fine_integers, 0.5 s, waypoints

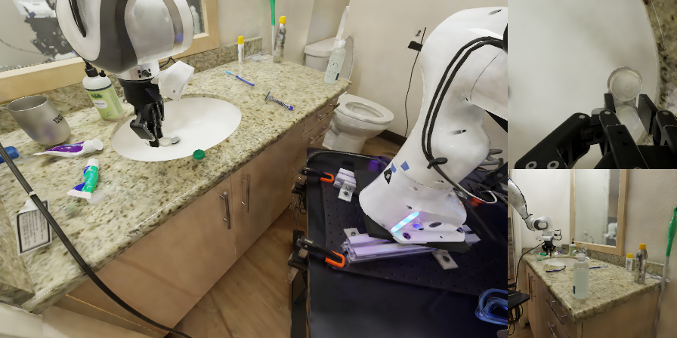R 610 -43 33, 6 2 -100, -15 99 1, 29. Camera 301 341 369, 9 -69 -71, -99 -17 4
61045,-4250,3250,-2298,30717,206,2940

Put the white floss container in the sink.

68329,-11054,-6113,-120,30450,33,3
